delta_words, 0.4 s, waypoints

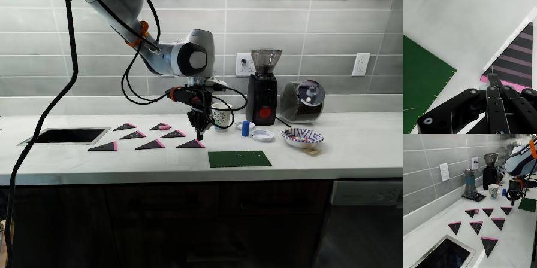R -5 305 723, -1 100 0, -63 -1 78, 1. Camera 351, 0 38 93, 100 0 0

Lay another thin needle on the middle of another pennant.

R left 31 down 2 away 20 cw 14 close 1
